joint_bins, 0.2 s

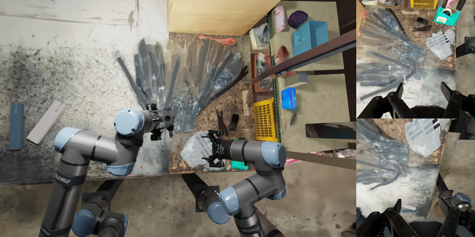R joints -67 -72 -98 -86 117 116, 379 -200 421, 0 50 -87, -100 0 0, 88. L joints -106 -97 -75 -90 73 64, 490 -13 398, 4 -31 -95, -99 -14 0, 87. Camera 450 22 1197, 7 -15 -99, -1 -99 15

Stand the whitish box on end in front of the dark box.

128 128 128 128 128 128 255 145 125 118 139 129 133 255
